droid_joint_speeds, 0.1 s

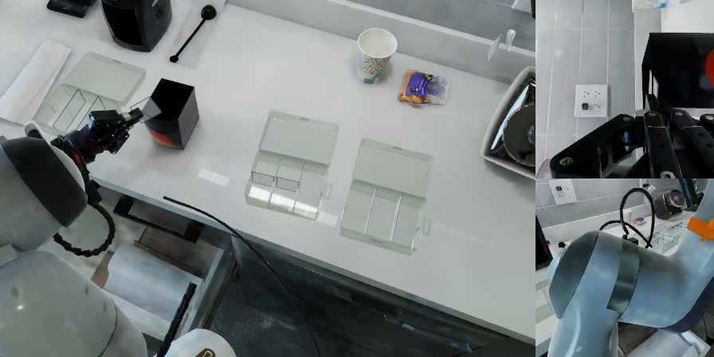R joints 47 28 -1 -123 -86 88 60, 543 172 122, 66 -75 0, 0 0 -100, 1. Camera -1 -151 962, 45 4 -89, 9 -100 0

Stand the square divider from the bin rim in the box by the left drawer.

[0.04, -0.20, 0.11, 0.00, 0.09, -0.11, -0.19, 1.00]
